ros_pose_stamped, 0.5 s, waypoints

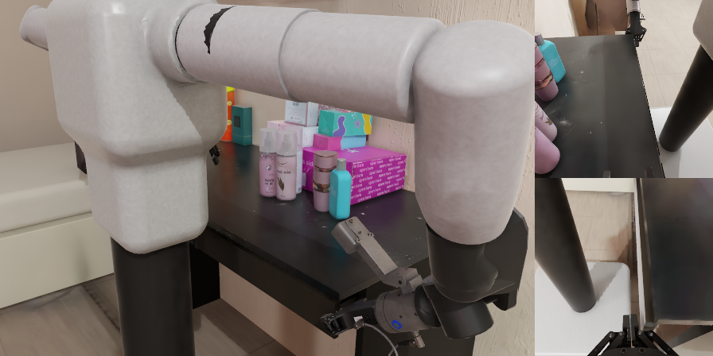R 184 -238 -47, -1 82 -57, 100 1 0, 0. L 273 275 107, -3 -74 -67, -100 4 0, 43. Camera -311 -697 411, 60 74 -30, 78 -63 0
right_pose: {position: {x: 0.1841, y: -0.2382, z: -0.0469}, orientation: {x: -0.623, y: -0.630, z: -0.326, w: 0.329}}
right_gripper: {position: 0.0000}
left_pose: {position: {x: 0.2730, y: 0.2750, z: 0.1073}, orientation: {x: 0.634, y: -0.657, z: 0.282, w: 0.294}}
left_gripper: {position: 0.0428}

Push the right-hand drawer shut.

right_pose: {position: {x: 0.1647, y: -0.2727, z: 0.0206}, orientation: {x: -0.627, y: -0.628, z: -0.326, w: 0.327}}
right_gripper: {position: 0.0453}
left_pose: {position: {x: 0.2730, y: 0.2751, z: 0.1073}, orientation: {x: 0.634, y: -0.657, z: 0.282, w: 0.295}}
left_gripper: {position: 0.0442}
